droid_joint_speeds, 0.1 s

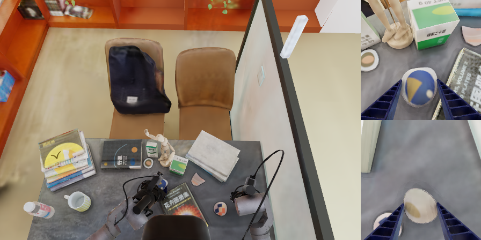R joints -1 -29 -2 -122 -22 97 -57, 299 -342 58, 29 -12 -95, -36 -93 0, 57. L joints -10 30 -39 -114 5 53 67, 374 58 47, 62 -36 -70, -52 -86 -2, 62. Camera 80 -27 1278, 47 -1 -88, 1 -100 1

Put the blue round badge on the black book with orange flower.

[0.00, 0.00, 0.00, 0.00, 0.00, 0.00, 0.00, 0.57, 0.37, 0.13, -0.39, -0.43, -0.30, -0.03, -0.02, 0.53]
